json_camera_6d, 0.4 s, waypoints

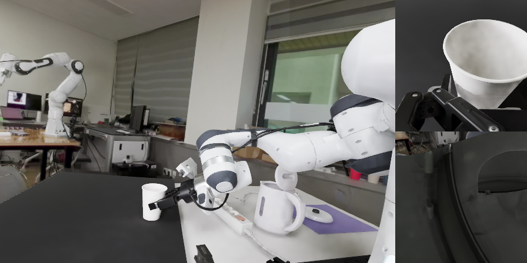R -150 250 737, -91 35 20, 21 -2 98, 85. Camera 364, 12 -99 -5
{"arm": {"position": [-0.150, 0.250, 0.737], "rotation": [-0.347, -0.936, 0.057, 0.207, -0.018, 0.978], "gripper": 0.085}}

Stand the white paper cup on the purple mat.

{"arm": {"position": [-0.149, 0.243, 0.735], "rotation": [-0.348, -0.936, 0.054, 0.200, -0.018, 0.980], "gripper": 0.078}}
